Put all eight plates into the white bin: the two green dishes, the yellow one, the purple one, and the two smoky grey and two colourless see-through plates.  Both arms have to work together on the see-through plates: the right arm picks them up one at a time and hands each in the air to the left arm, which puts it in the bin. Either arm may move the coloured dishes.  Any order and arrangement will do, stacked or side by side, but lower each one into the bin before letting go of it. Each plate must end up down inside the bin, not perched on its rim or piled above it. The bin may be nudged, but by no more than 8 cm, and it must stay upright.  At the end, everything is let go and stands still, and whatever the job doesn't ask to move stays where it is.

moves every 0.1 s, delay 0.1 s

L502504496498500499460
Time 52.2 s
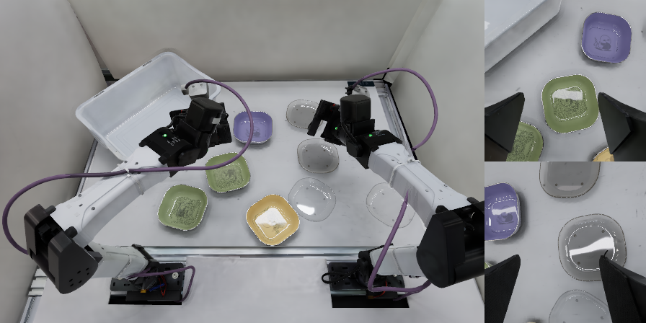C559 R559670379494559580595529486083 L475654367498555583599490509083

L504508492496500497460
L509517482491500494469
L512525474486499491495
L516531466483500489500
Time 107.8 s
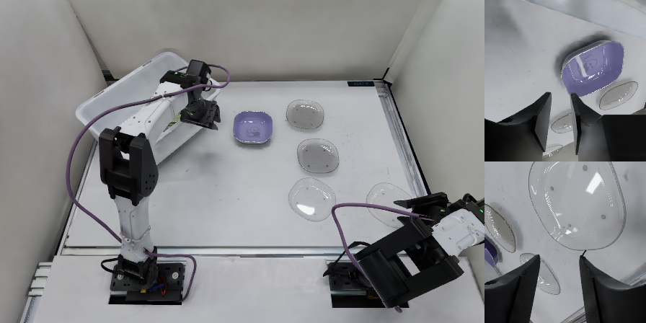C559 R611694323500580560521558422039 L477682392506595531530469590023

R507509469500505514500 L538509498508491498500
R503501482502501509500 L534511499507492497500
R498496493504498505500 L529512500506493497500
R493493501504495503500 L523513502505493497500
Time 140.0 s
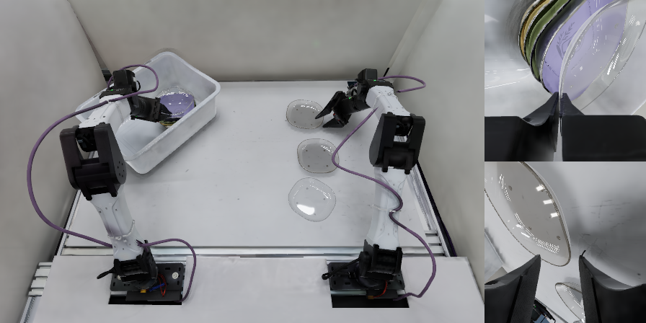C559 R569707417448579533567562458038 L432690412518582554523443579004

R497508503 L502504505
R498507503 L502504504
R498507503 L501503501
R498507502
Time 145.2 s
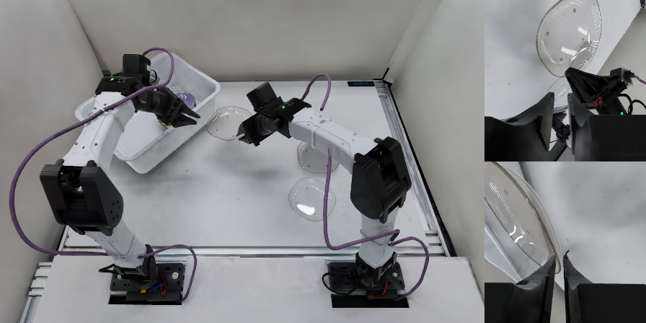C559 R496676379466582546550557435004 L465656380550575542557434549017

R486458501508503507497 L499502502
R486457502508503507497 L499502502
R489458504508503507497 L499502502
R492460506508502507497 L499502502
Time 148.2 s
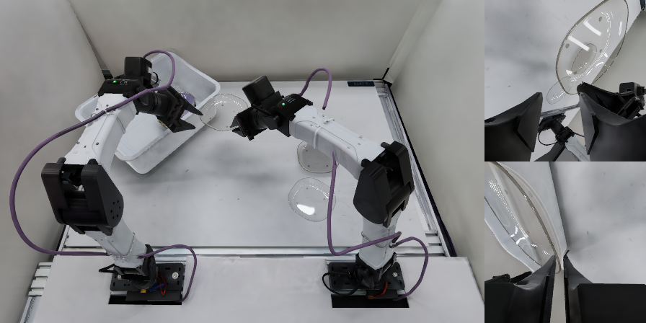C559 R492666379463577553544564437004 L465660381550576542556435551043

L515512509500500495500
L516507508501501495500
L514504507502501496500
L512504504501501497500
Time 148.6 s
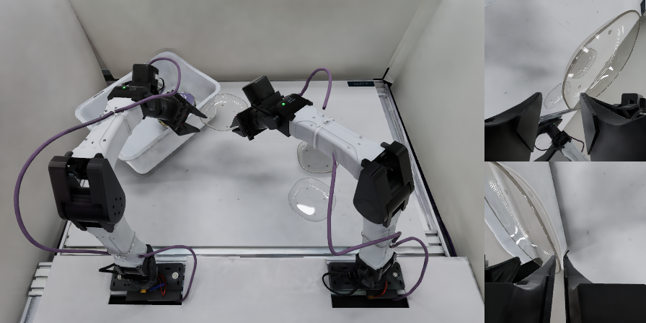C559 R492666379463577553544564437004 L467665384551575542553434553044

L511503501500501497500
L510503501500502497500
L509506500
L508508500
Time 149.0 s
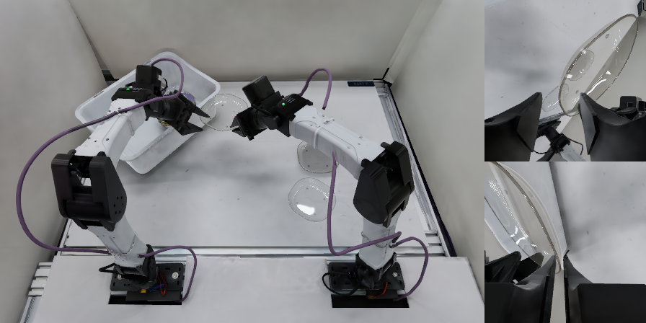C559 R492666379463577553544564437004 L468667385552574543552433552044

L508506499
L508503498
L507500498
L507499497
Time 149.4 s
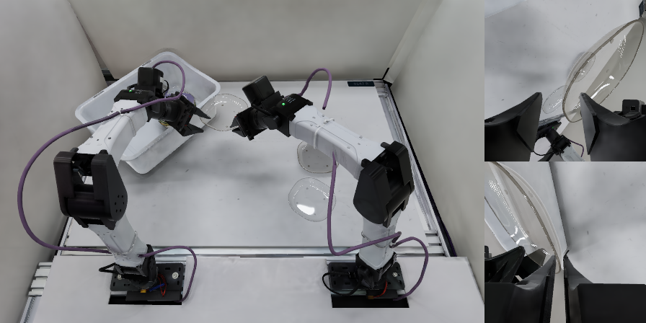C559 R492666379463577553544564437004 L469669386552574543552433552044

L507499497
L507499497
L506499497
L504499497
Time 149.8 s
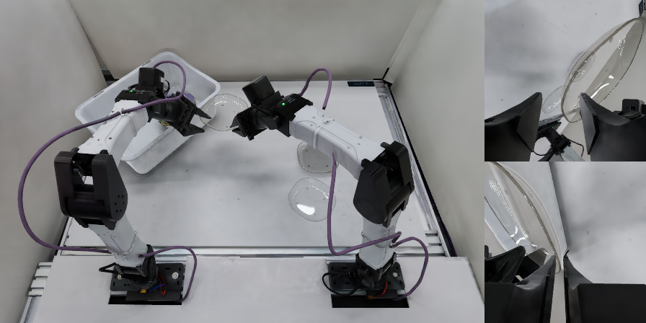C559 R492666379463577553544564437004 L470669385552574543552432552044

L502500498
hold
hold
hold
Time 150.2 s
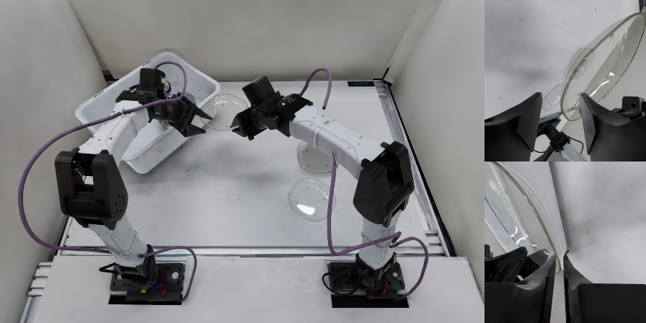C559 R492666379463577553544564437004 L470669385554573542552432552044

hold
L500499501500499501460
L500499501500499501460
L500499501500499501470
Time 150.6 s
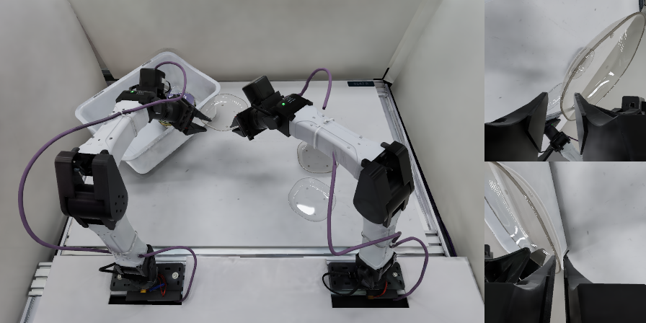C559 R492666379463577552544564437004 L471669385554573542552432552018

hold
hold
hold
hold
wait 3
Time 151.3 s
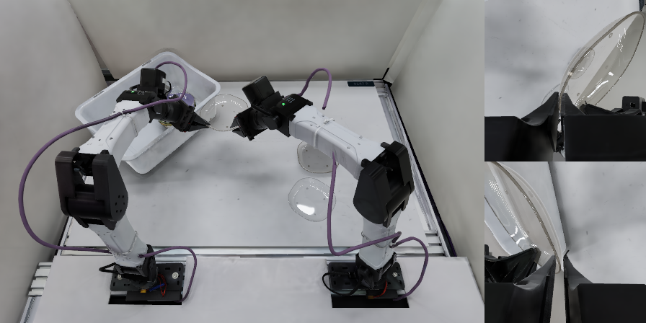C559 R492666379464577552544564437004 L471669385554573542552432552005

hold
L498499501
L498499501
L499499500
L499498500
L499498500
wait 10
R500499500501500500535
R500499500501500500535
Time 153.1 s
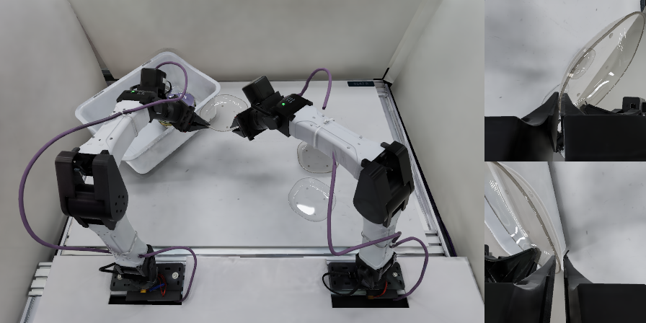C559 R492666379463577552544564437006 L471669385553574541552433553005

R500500500500500500529
R502501498 L501498500503503499496
R502502498 L501498500503503499496
R502502498 L502498500503503499496
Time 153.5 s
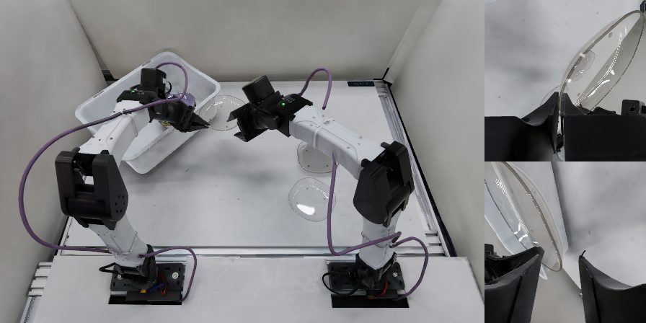C559 R491665379463576553543565437038 L470669385552574542551434555005

R502502498 L503498500502503499496
R504497494 L503498500502503499496
R507492490 L502498500502503499496
R516485482499498499500 L499498502502501499496
R524478474 L496498504
R534485469499495499500 L485497511502496500496
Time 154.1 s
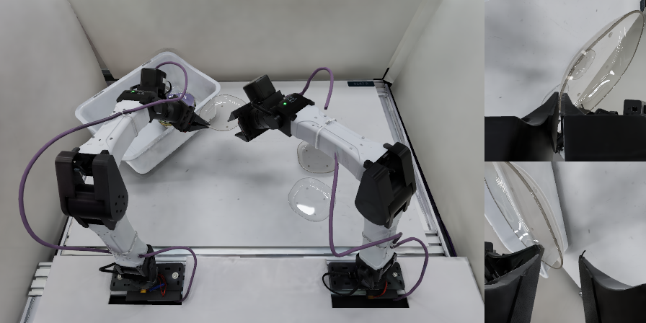C559 R492663378462576553543565438038 L471669385553574542552433553005

R539496467498493498500 L474495518502493500496
R543513469497491496500 L464494525502490501496
R544523474496490495500 L461493530502489501496
R541527476496489496500 L460499530500489501496
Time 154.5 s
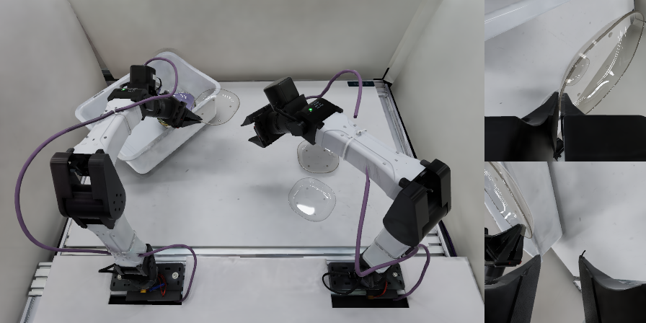C559 R504659368460576552545565439038 L463666389551572548548430553005

R538525477498488497500 L461506528498489502496
R536522477499488499500 L460510527496489502496
R535520477500488499500 L460510526495489502496
R534520478501488500500 L459512527494489503496
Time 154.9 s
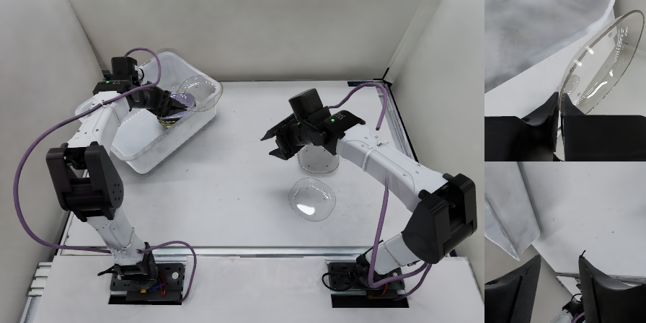C559 R517666362460579546551561439038 L452664399545570555543429555004

R534521479501488500500 L458516526493489503496
R534523478501487500500 L459522524492489504496
R534524478500487500500 L459528523491489505496
R533524477500487500500 L462534521490490506496
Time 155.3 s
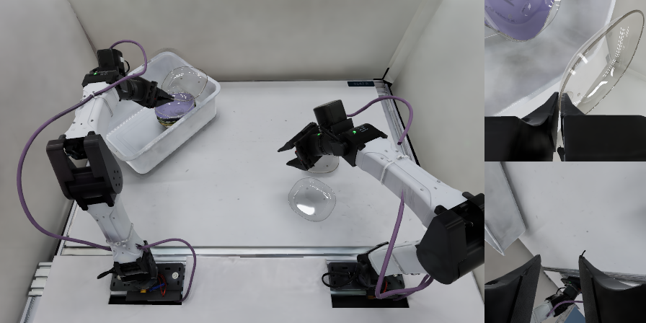C559 R529671356457580543554560442038 L440664408539571559538429559004

R533525476500487500500 L463538520490490506496
R532525475500487500500 L468541516489491507496
R532525474500487500500 L472543512489492507496
R532525473500486500500 L480533506491494506496
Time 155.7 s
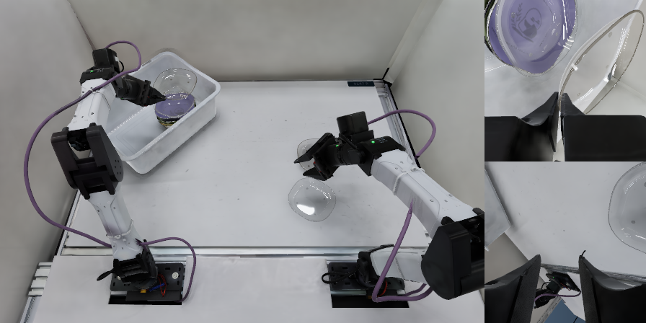C559 R541678351455580540558560445038 L431672416532575558536434565004

R532526472500486500500 L487523501493496504496
R532528469499486500500 L491514498494497503496
R532529467498486500500 L492510498495497503496
R531528465497486501500 L492511498495497502496
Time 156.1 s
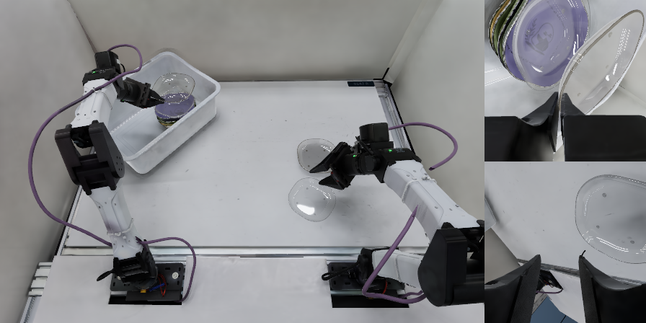C559 R553684346454580539562560449038 L429676417530577556537436568004

R528527466498486501500 L492513497495497502496
R517520471498488502500 L493513497495497502496
R512519472497488503500 L495510498496498501496
R509516474497489503500 L498505499
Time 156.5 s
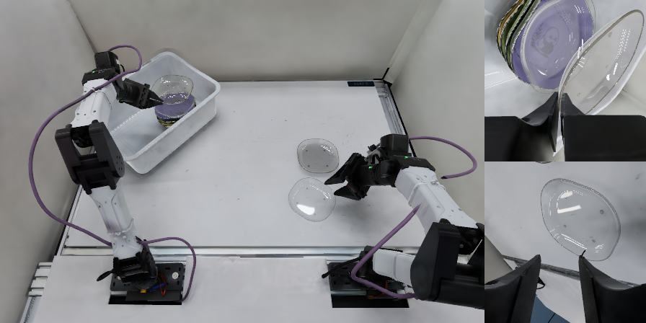C559 R563690340453581536566559453038 L427678417527579554537439571004

R511517475497491504500
R509518475495492504500 L501497500
R502515478495492505500 L501497501
R499513480495493505500 L501497501
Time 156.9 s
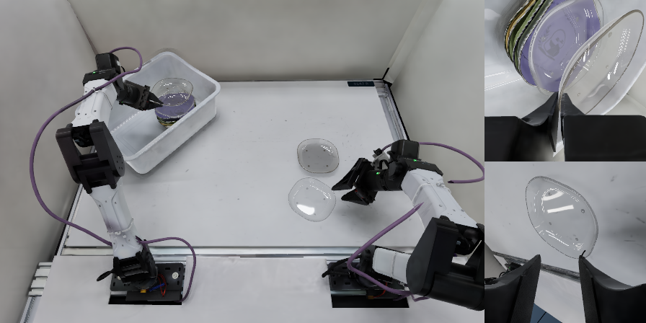C559 R569693337453581536569559457038 L426680416526581553536441572004

R498511481495494505500 L501497501
R499511481495495505500 L500497501
R500512481494495506500 L501497501
R499512481494495506500 L501497501
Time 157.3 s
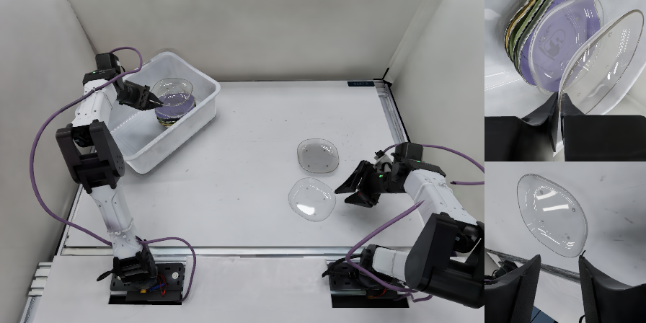C559 R571694336453581535571558460038 L426680416526581553536441572004

R499512481494495506500 L500497501
R496510482494496506500 L500497501
R493508484495496506500 L500498501
R491507485494497507500 L501498500
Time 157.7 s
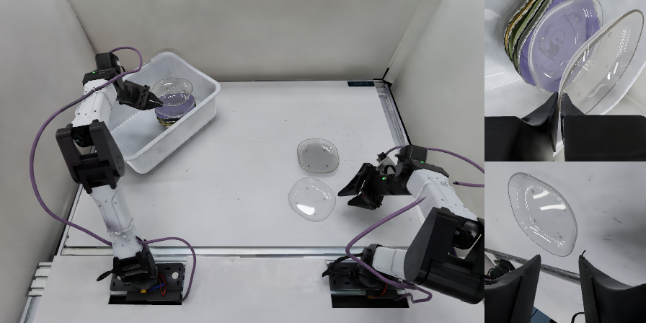C559 R573696335453581534572558461038 L426680416526581553536441572004

R491506485494497507500
R491506486494497507500
R491505486494498507500
R492505488495498506500
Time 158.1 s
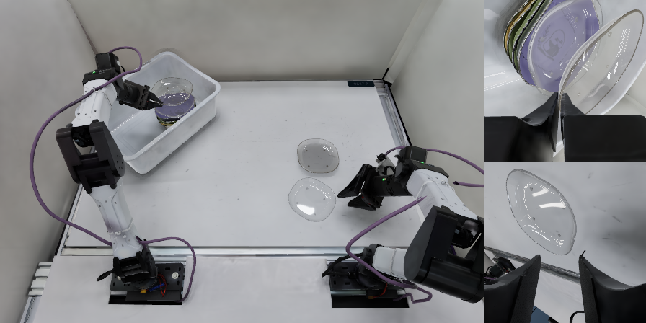C559 R573696334451581532571558461038 L426680416526581553536441572004

R494502492497499504500
R497500496
hold
hold
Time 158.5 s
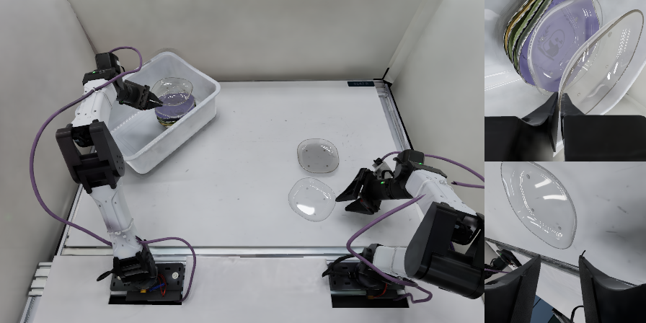C559 R571697331447580528569560460038 L426680416526581553536441572004

hold
hold
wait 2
R499508502501500500500 L500509499499501500496
R497517503502500501500 L500517499498501500496
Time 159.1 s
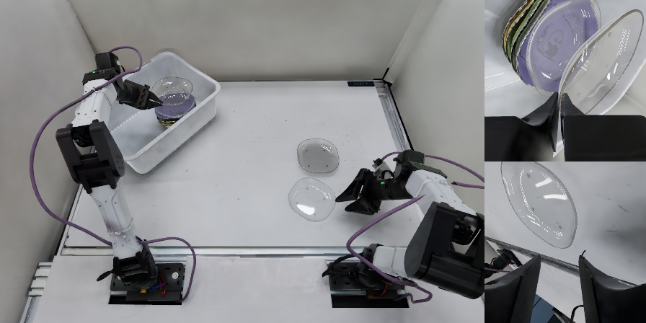C559 R571697331447580528569560460038 L426679417526580554537440571004

R494523506 L500522499497501499496
R492522511503500500500 L499523499496501499496
R492517516504501499500 L499523500496501499496
R493512517505501499500 L499525500495501500496
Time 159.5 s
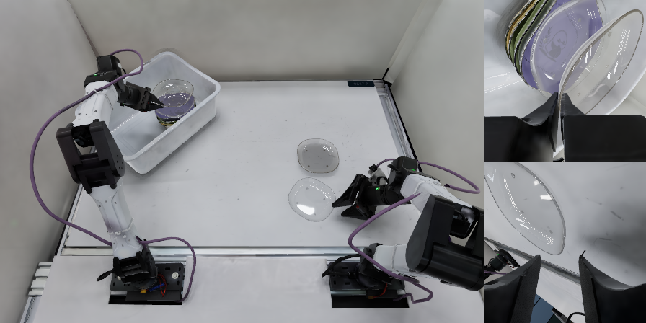C559 R569704329446580527568561459038 L427681416527580553536441572004

R495510516504502499500 L499527500495501500496
R496508514503502499500 L499529500494501500496
R496507512502502500500 L499527499495501500496
R495507511 L499524499495501500496
